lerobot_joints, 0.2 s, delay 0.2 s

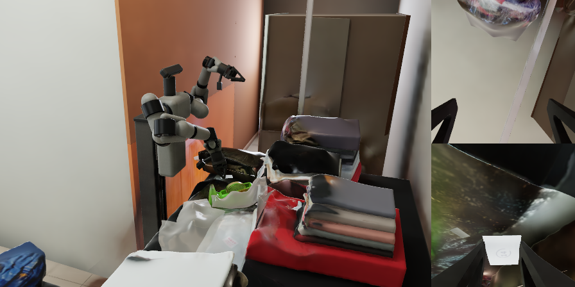R joints 57 139 87 -149 -17 -24 -54, 281 -41 46, 26 13 -96, -40 91 2, 33. L joints 33 76 126 -135 21 -46 -84, 282 252 471, 92 2 -39, -14 95 -29, 89. Camera 832 -1653 832, -32 88 -34, 94 34 0
{"right_j1.pos": 56.7, "right_j2.pos": 138.9, "right_j3.pos": 87.0, "right_j4.pos": -149.2, "right_j5.pos": -16.5, "right_j6.pos": -24.1, "right_j7.pos": -53.7, "right_grip.pos": 36, "left_j1.pos": 32.8, "left_j2.pos": 76.4, "left_j3.pos": 125.9, "left_j4.pos": -134.6, "left_j5.pos": 20.9, "left_j6.pos": -46.4, "left_j7.pos": -83.9, "left_grip.pos": 99}

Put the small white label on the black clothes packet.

{"right_j1.pos": 45.2, "right_j2.pos": 136.1, "right_j3.pos": 97.4, "right_j4.pos": -148.2, "right_j5.pos": 4.5, "right_j6.pos": -29.8, "right_j7.pos": -58.4, "right_grip.pos": 33, "left_j1.pos": 32.8, "left_j2.pos": 76.4, "left_j3.pos": 125.9, "left_j4.pos": -134.6, "left_j5.pos": 20.9, "left_j6.pos": -46.4, "left_j7.pos": -83.9, "left_grip.pos": 100}
